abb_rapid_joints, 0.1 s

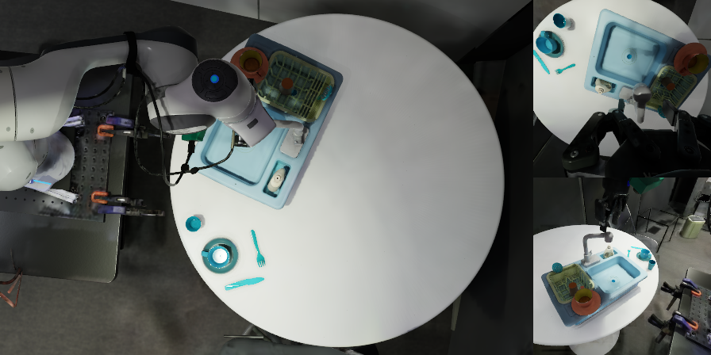R joints 45 -7 -35 -125 -6 128 16, 546 81 319, 15 0 -99, 3 100 1, 60. Camera 591 -130 1516, 0 7 -100, 100 7 0
MoveAbsJ [44.6,-7.0,-34.9,-125.4,-6.5,128.4,15.8], vmax, fine, tool0;
g_MoveTo 59.8;

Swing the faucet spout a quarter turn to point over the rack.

MoveAbsJ [45.0,-5.6,-35.5,-129.9,-4.8,136.0,11.6], vmax, fine, tool0;
g_MoveTo 60.0;
